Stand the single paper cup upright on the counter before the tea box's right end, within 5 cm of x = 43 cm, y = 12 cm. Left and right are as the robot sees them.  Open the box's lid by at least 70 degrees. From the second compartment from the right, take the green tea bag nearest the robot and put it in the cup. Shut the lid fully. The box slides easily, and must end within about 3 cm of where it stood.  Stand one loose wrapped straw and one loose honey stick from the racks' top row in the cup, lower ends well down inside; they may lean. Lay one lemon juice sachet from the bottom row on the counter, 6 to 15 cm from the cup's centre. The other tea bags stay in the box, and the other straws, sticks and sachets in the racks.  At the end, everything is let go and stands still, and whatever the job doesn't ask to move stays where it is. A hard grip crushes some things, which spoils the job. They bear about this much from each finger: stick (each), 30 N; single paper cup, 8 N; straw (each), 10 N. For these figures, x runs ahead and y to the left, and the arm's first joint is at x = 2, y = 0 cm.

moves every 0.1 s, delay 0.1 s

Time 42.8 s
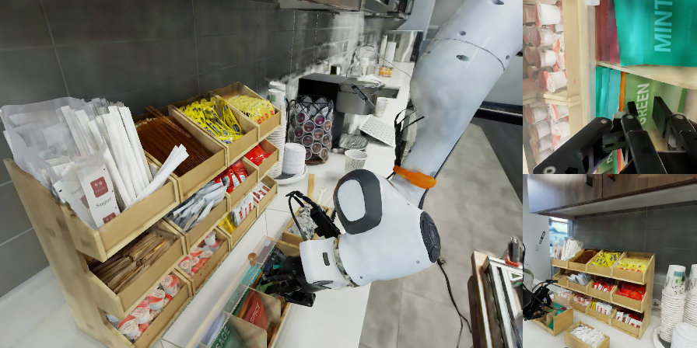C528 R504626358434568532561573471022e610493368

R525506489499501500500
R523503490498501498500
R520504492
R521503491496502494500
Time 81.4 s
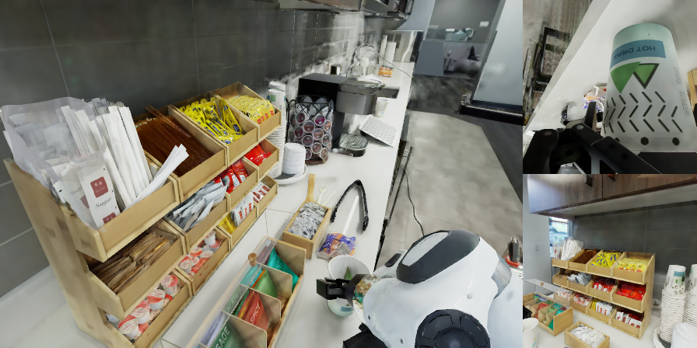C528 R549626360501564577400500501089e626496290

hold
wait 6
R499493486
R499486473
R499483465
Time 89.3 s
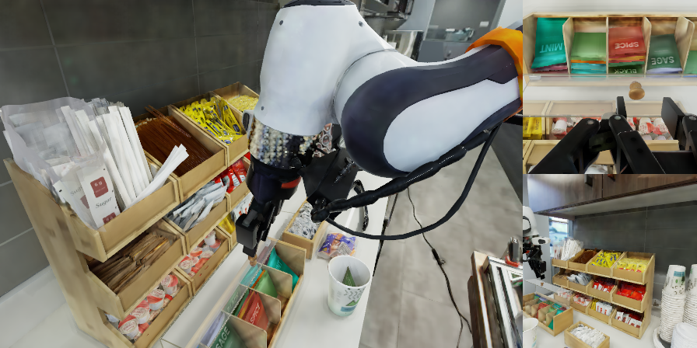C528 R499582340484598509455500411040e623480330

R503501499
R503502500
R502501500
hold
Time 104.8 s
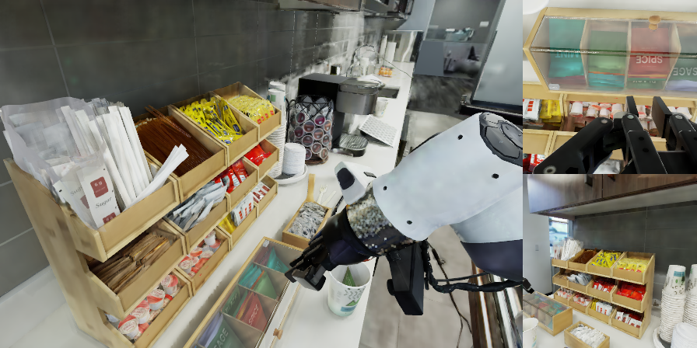C528 R515596339453583531454507411022e638479316

R476504515498497496500e474500525
R475501516497497497500e476499528
R474497516497497497500e478499531
R473493517496497498500e481499533
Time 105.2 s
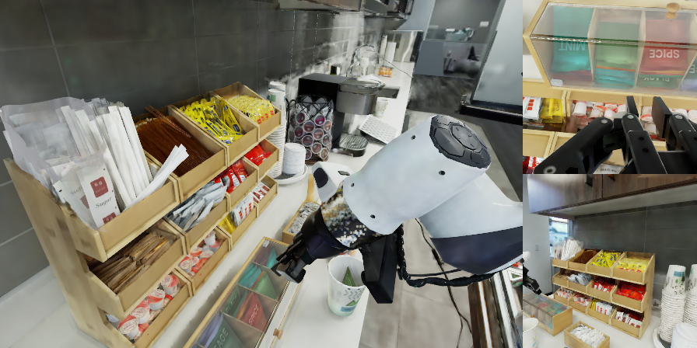C528 R509599345455584532455510411022e630480318

R473489518496497499500e484498535
R473485520496497499500e488498536
R473480521496497500500e492497537
R472474522496497501500e496497537
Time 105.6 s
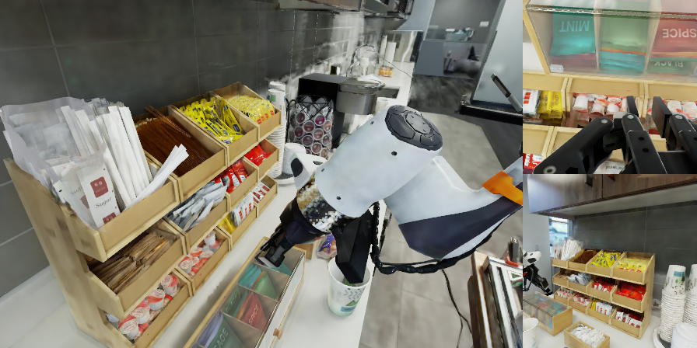C528 R502599352455584530456508411022e623481325

R473469524497498502500e500496536
R474464526497498503500e503496534
R476460528498498503500e507495531
R478456530499498504500e509495528
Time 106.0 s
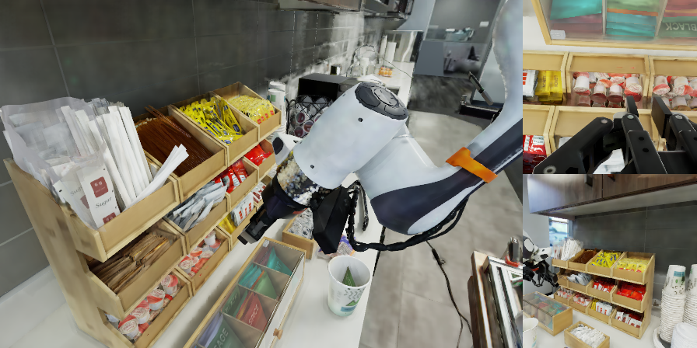C528 R493593360452583526457503410022e620481333

R480453531500499504500e511495525
R482451531501499504500e513495523
R484450531502499504500e513495520
R487450532502499504500e514495517
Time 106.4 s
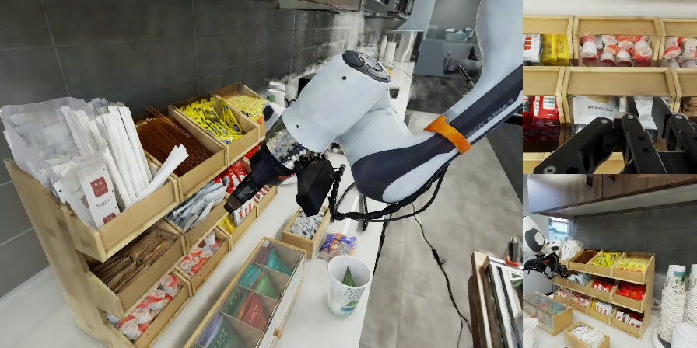C528 R486581370446580525457499410022e621480341

R489451532503500503500e514495514
R492452530503500503500e514496511
R493454527504500503500e513496509
R495457524504500502500e513496507
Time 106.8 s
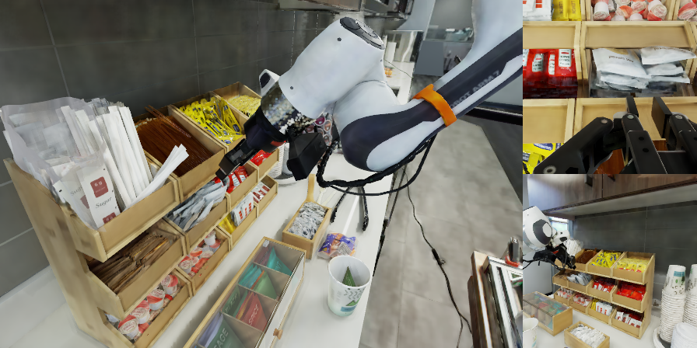C528 R481569380441576527456498410022e623480345

R497461521504500501500e512496505
R499465519504499501500e511496504
R501470516504499500500e510497502
R502476512503499499500e509497501
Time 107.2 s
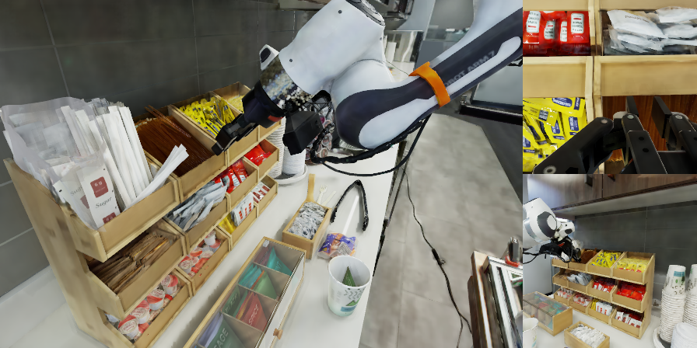C528 R479559387437572529456498410022e625479347

R503482507e508497500
R503487503e507498499
R503490500502500498500
R504492499502500497500
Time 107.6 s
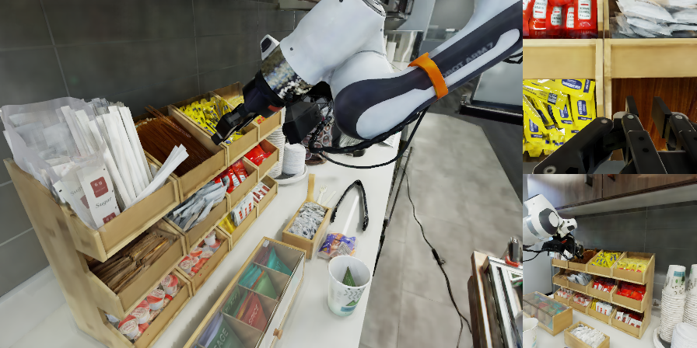C528 R479556390436571530456498410022e626479348

R504492499502500497500
R504492500502500497500
R504492501
R503494501
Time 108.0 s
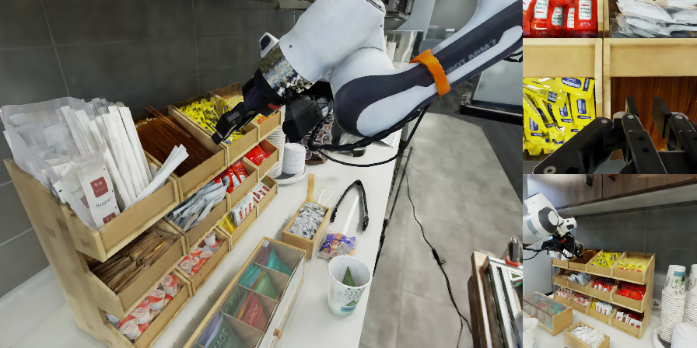C528 R479555389437572530456499410022e626479348

R502498501
hold
hold
hold
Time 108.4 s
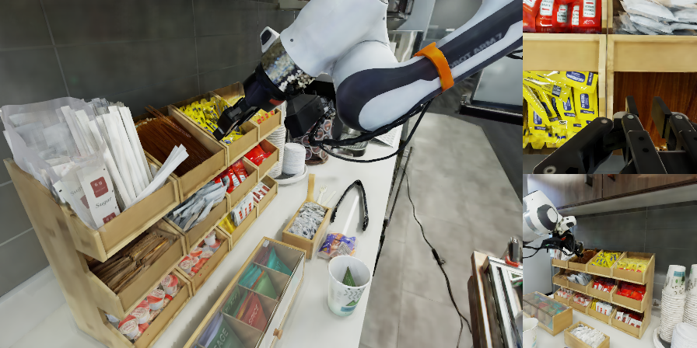C528 R480553390438572531456501410022e628478348

hold
hold
hold
hold
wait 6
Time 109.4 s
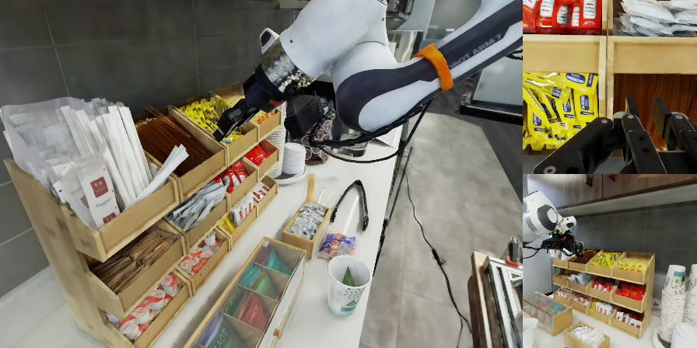C528 R480554390438572531456501410022e627479348

hold
hold
R488503501499499501518
R477507503498499502518
R465511505498498502515
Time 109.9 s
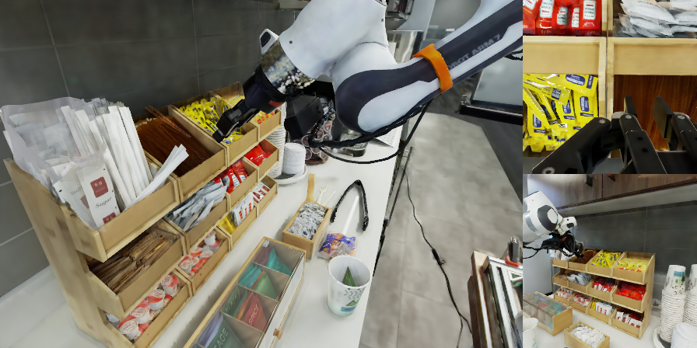C528 R479554390439573530456501410029e626479348

R457512506498498503506
R463508506498498503500
R464507506498498503500
R468504507499498503500
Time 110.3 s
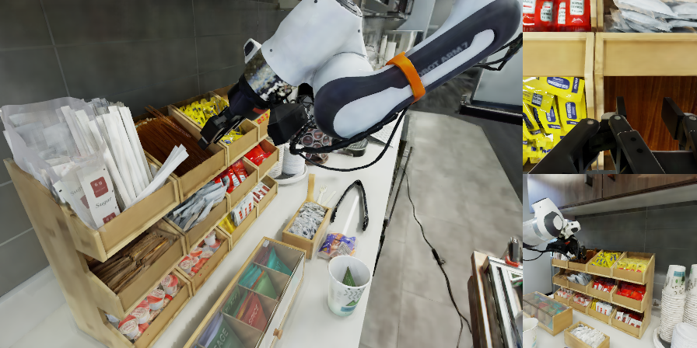C528 R472559390438573528457498410040e619482350

R470502506499499503500
R473501506499499503500
R479503504
R484504503
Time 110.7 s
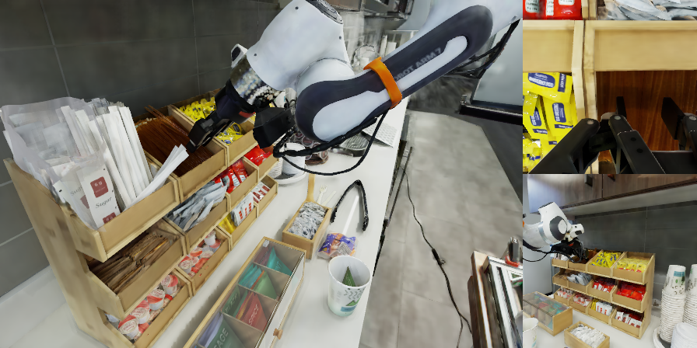C528 R466561391437573526458496409040e614485352

R488503502
R491503502
R492503502
R493501502
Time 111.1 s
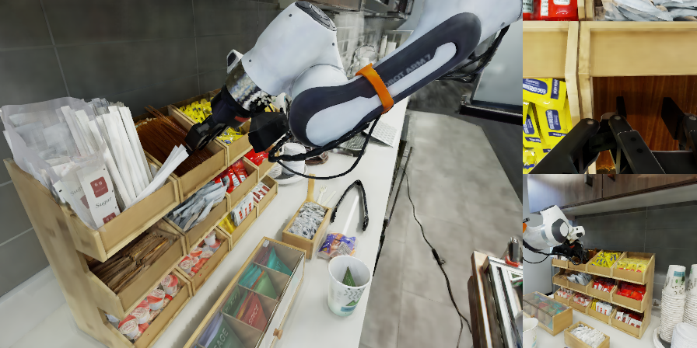C528 R464563392437573526458496409040e612486352

R493502502
R494502503
R494501503
R494501503
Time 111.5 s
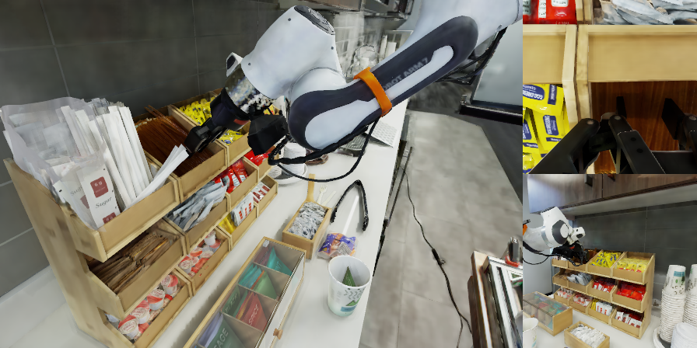C528 R464564391437573525458496409040e611487352

R494501503
R495501503
R495501503
R495501503
R495501503
R496501502
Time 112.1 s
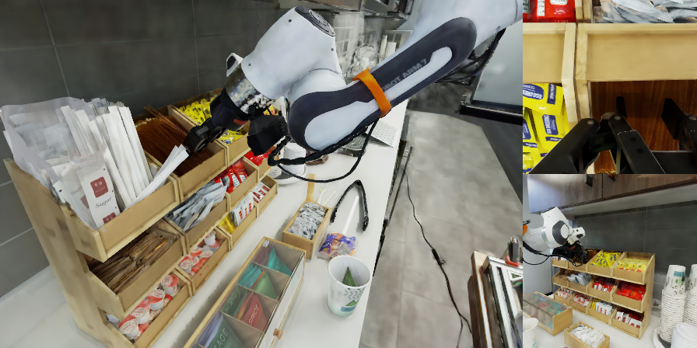C528 R463564392436573525459495409040e611487353

R496501502
R497501502
R497501502
R497501502501500500464
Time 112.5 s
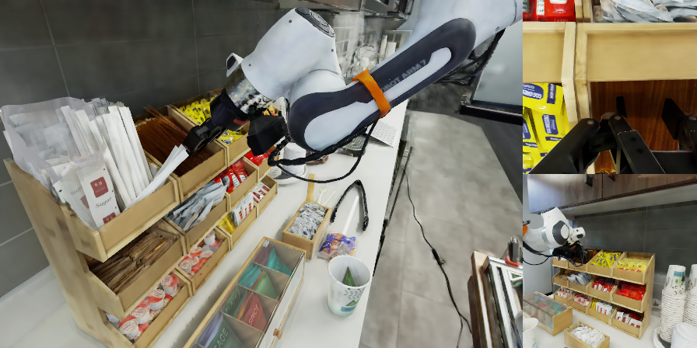C528 R463564392436572525459495409040e611487353

R497501502501500500464
R497501501501500500467
R496502499500500500477
R496502498500500500486
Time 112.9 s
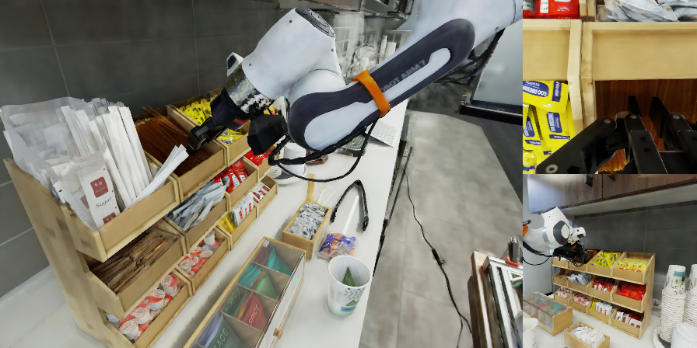C528 R463564393436572526459496409013e611487353

R497502497
R497502497
R497502497
R497502497
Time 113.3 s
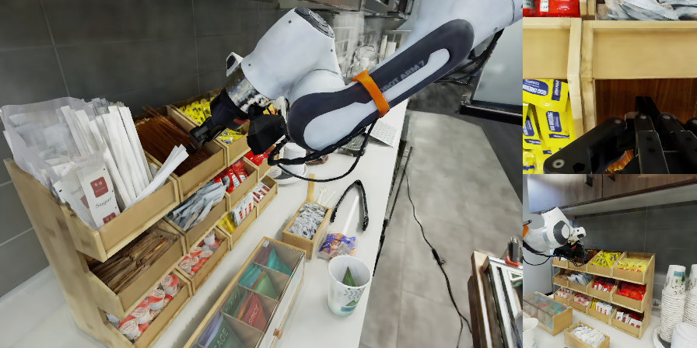C528 R463564393436572526459496409004e611487353

R497502497
R497502497
R497502497
R497502497
R497502497
R497502497
R497502497
R497502497
R497502497
R497502497
R497502497
R497502497
R497493497
R497484497
R498484497
R500487498
R503494500
R505498501
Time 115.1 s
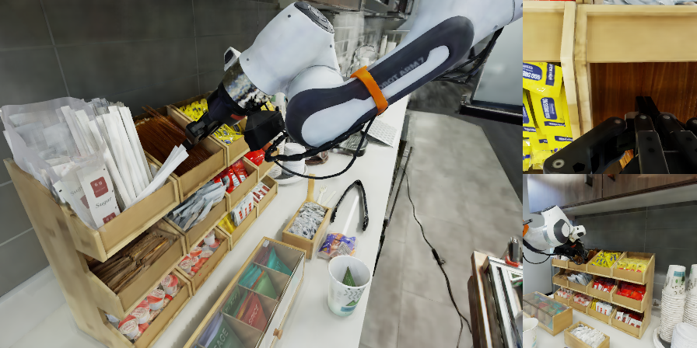C528 R461561393434571526459496409004e610487353

R505499501499501498527
R505499500499501498527
R505498499499501499523
R505497499499501499514
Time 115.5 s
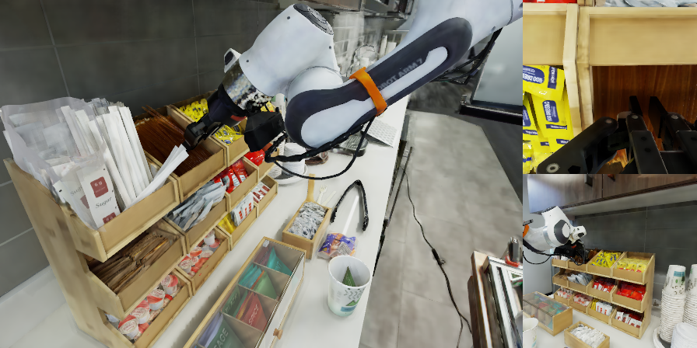C528 R461562393435571526459496409020e610487353

R505496499499501499505
R505495499
R505495499
R505495499
R505495499
R505495499
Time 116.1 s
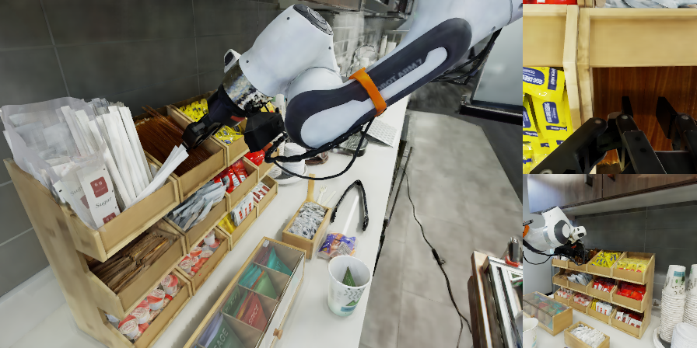C528 R462562393435571526459496409030e610487353

R505497499
R504498499
R503500499
R502502499
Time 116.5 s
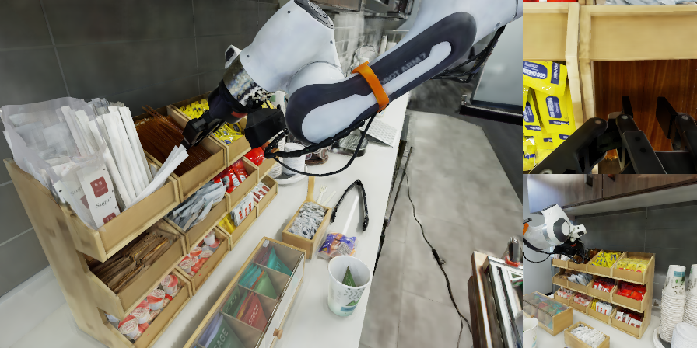C528 R462560393435572526458496409030e611487353

R502503499
R501503499
R501502500
hold
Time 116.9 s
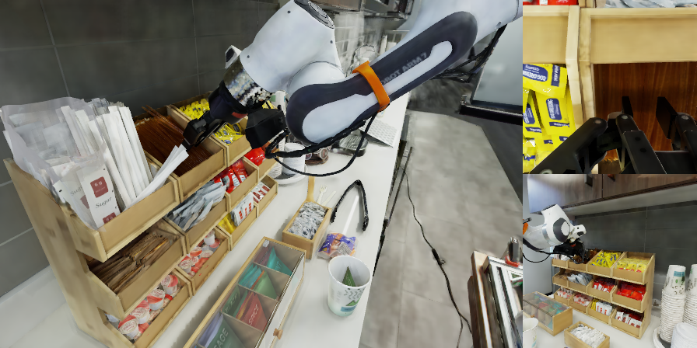C528 R463561393436572526458496409030e611487353

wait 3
R500502500
R500505500
R500507500
R499508500
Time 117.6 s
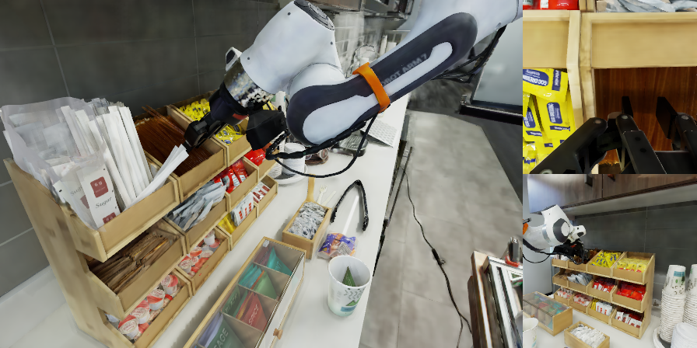C528 R463562393436573526458496409030e611487353

R498509500
R497508501
R496506501
R495504502
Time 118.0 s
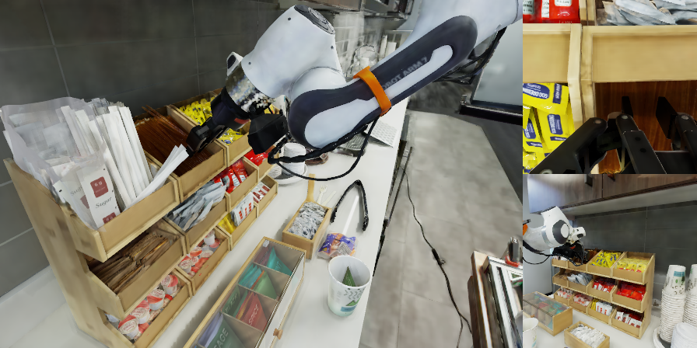C528 R464564392437573526458496409030e611487353

R494502502
R494501502
R494501503
R494502502
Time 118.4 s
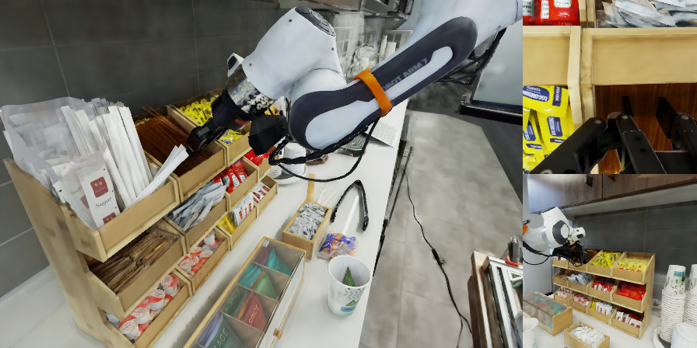C528 R464564392437573526458496409030e611487353

R495503501
R495502499
R496501499
R497501499
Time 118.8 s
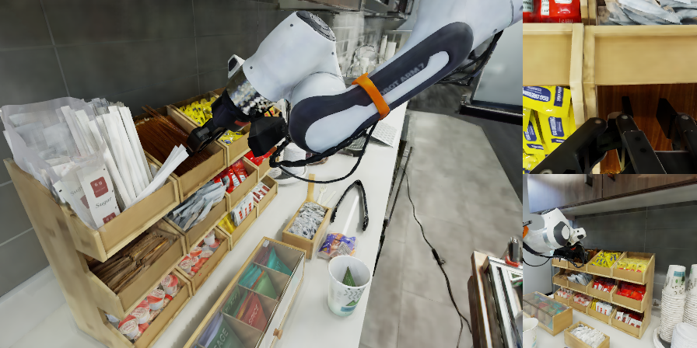C528 R463565393436572526458496409030e611487353

R497501499
R497501500
R497501500
R498501500
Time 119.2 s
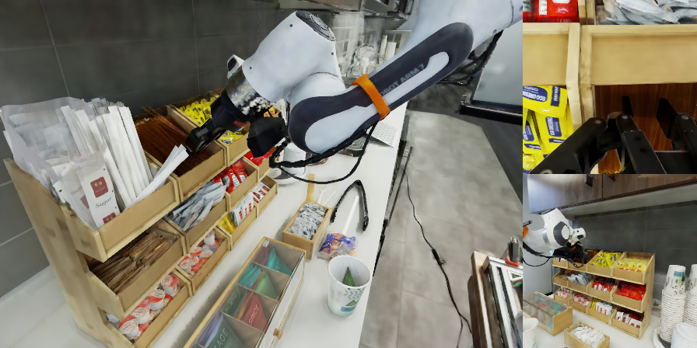C528 R463565393435572526458496409030e610487353

hold
R500501500500500499473
R500501500500500499473
R501502501500500499476
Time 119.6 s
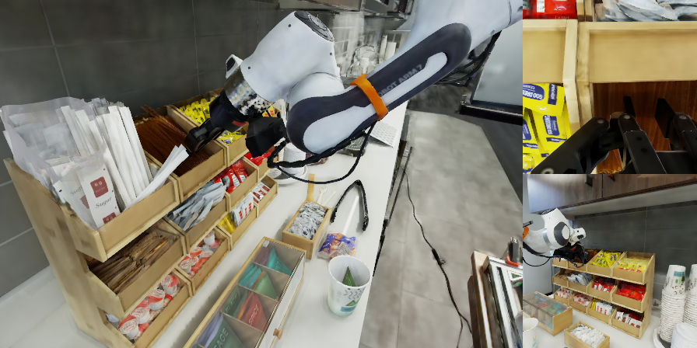C528 R462564392435571526459496409022e610487353

R502502502500500499485
R503502504500500499494
R504502501
R504502501
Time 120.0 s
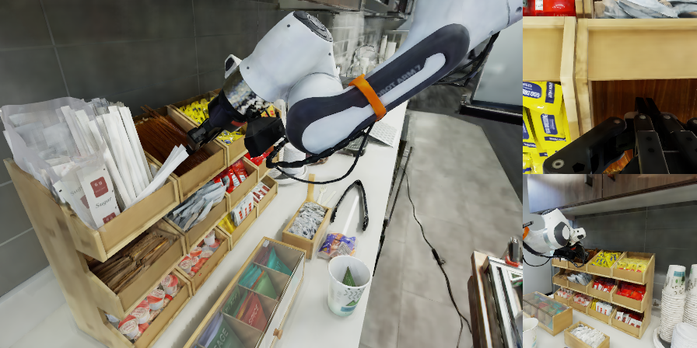C528 R462564393435571526459496409005e610488353

R504502501
R504502501
R504502501
R504502501
R503502500
R503502500
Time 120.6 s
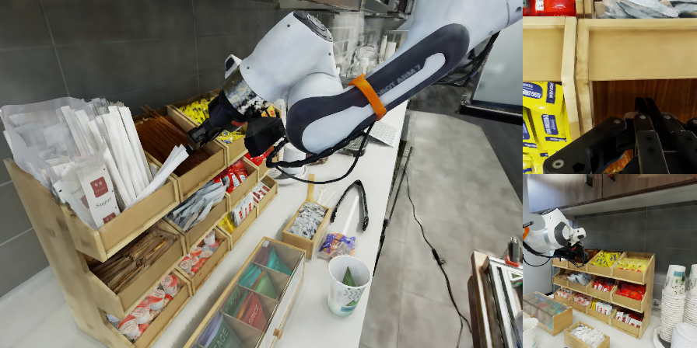C528 R462564393435571526459495409005e610488353

R503502500
R503502500
R503502500
R503502500
R503502500
R503502500
R503502500
R502491500503502500496
R500480501506503500496
R500467501507504503496
R499454499506503507496
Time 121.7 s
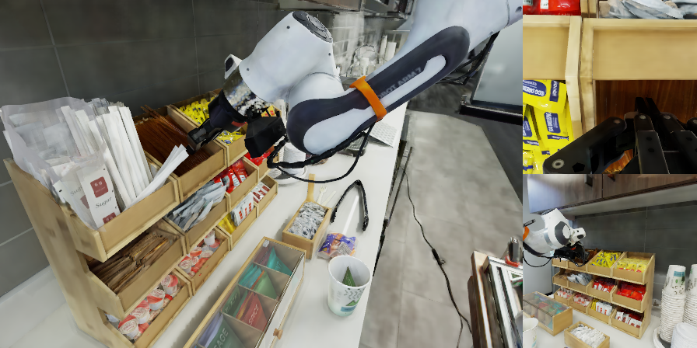C528 R462564393436571529458499409005e610487352

R501450497505502508496
R504450496504502509496
R510458493502501507496
R515467489501501506496
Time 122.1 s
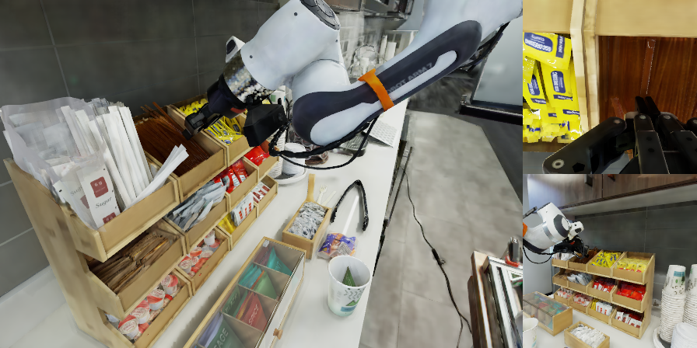C528 R462554394433566534457502410005e612486350

R529478485499502503496
R542486483498503501496
R552490482497503499496
R548491485497503499496
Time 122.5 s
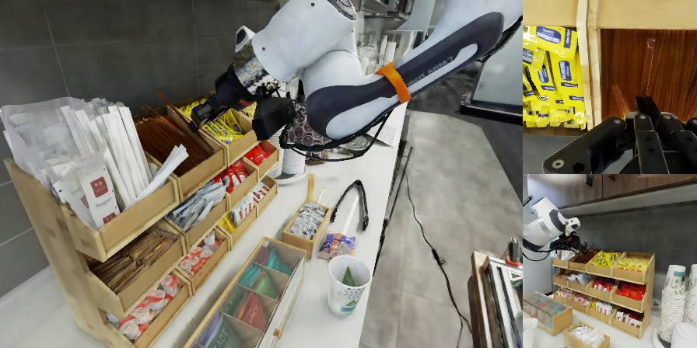C528 R467551392433565535455502410005e617483349

R550494484496504497496
R552497483494506495496
R555500480493507494496
R546497481494506496496
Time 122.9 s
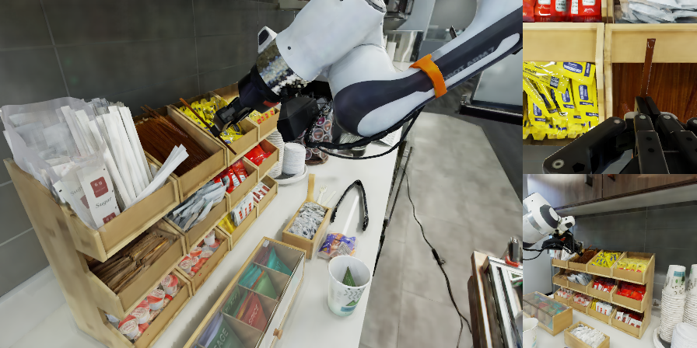C528 R479552390438570536452502412005e627479347

R546501479491506494496
R547505478489508492496
R544507477488508491496
R545508475488507490496
